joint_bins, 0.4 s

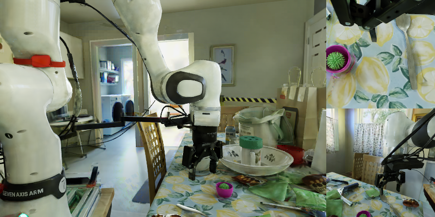R joints -5 6 19 -148 -1 151 72, 423 111 110, -5 3 -100, -85 -53 2, 83. Camera 269 -479 375, 7 99 -9, 100 -7 -3

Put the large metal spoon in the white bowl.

125 125 128 118 121 136 119 255
